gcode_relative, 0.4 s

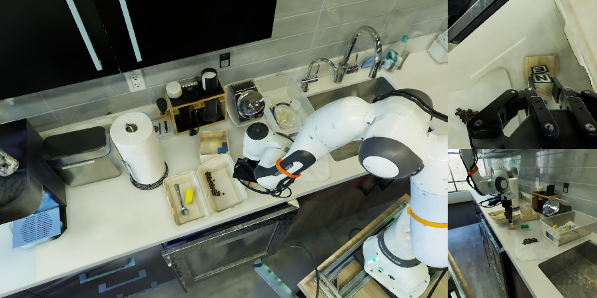R 519 177 72, 7 -9 -99, 78 62 0, 30. Camera 74 634 1188, 46 -32 -83, -58 -82 0

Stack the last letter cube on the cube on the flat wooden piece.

G91 G1 X-0.2 Y0.8 Z0.5 A0.0 B0.0 C0.0 S0.0
